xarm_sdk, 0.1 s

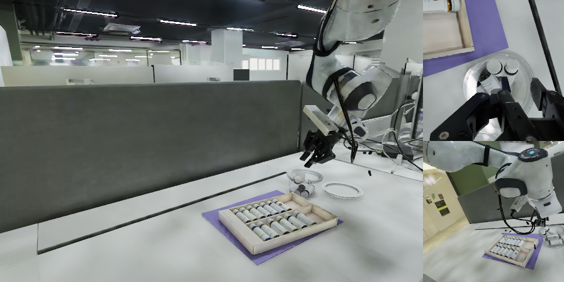R 632 -229 130, 51 18 -84, 83 -37 42, 26. Camera 145 492 404, 81 -54 -23, -56 -83 -2
arm.set_servo_cartesian([632.5, -228.9, 130.2, 153.7, -19.7, 75.2])
arm.set_gripper_position(268)

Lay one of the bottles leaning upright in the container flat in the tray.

arm.set_servo_cartesian([645.7, -231.3, 111.3, 155.1, -22.7, 71.2])
arm.set_gripper_position(275)
